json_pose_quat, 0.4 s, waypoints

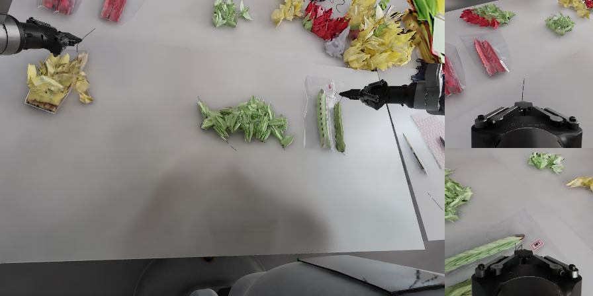R 564 -358 48, 39 62 -68, 85 -53 0, 0. L 648 383 90, 56 -47 -68, -63 -77 1, 0. Camera 135 204 715, 34 -23 -91, -7 -97 22
{"right": {"position": [0.564, -0.358, 0.048], "rotation": [0.194, -0.803, -0.444, -0.347], "gripper": 0.000}, "left": {"position": [0.648, 0.383, 0.090], "rotation": [0.138, 0.864, -0.307, 0.375], "gripper": 0.000}}

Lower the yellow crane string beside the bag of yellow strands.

{"right": {"position": [0.564, -0.357, 0.048], "rotation": [0.195, -0.803, -0.444, -0.347]}, "left": {"position": [0.647, 0.383, 0.090]}}
